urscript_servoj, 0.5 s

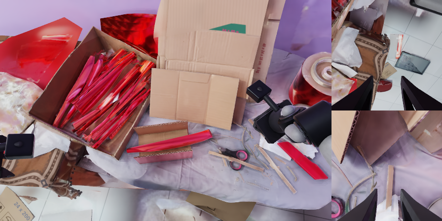R joints -23 30 -30 -91 10 61 -29, 520 -177 42, 29 23 -93, 63 -78 1, 29. L joints -54 94 -66 -116 6 25 -59, 336 396 202, 0 0 -100, -97 -24 0, 35. Camera 260 3 664, 42 13 -90, 8 -99 -10
servoj([-0.4063, 0.5263, -0.5310, -1.5857, 0.1803, 1.0648, -0.5047]) # right
rq_move(172) # right
servoj([-0.9449, 1.6390, -1.1458, -2.0287, 0.1087, 0.4279, -1.0233]) # left
rq_move(155) # left

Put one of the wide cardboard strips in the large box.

servoj([-0.3919, 0.4993, -0.5179, -1.5614, 0.1790, 1.0594, -0.4790]) # right
rq_move(166) # right
rq_move(152) # left
